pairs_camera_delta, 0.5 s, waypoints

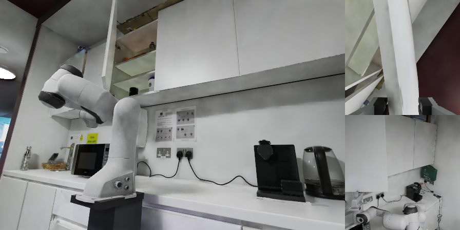R -523 -180 1277, 22 -94 25, -88 -30 -37, 34. Camera 158, 3 -97 25

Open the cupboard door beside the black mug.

position x=-97 y=-17 z=-7 rotation rx=-1.6 ry=+12.1 rz=-14.8 grip=-1
